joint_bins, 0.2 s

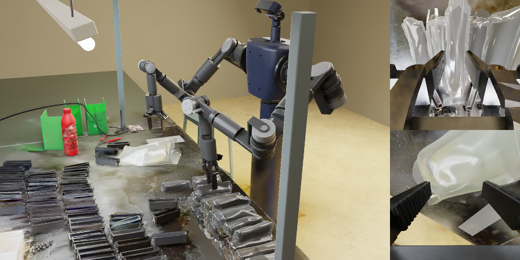R joints -59 63 89 -102 34 136 -30, 441 -416 171, -7 2 -100, 64 -76 -6, 74. L joints -148 -69 -31 96 -60 -118 -64, 394 254 161, -7 14 -99, -5 99 15, 31. Camera 984 1681 956, -32 -88 -34, -94 34 0

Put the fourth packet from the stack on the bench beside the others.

128 128 128 128 128 128 128 252 126 128 126 128 126 125 128 92
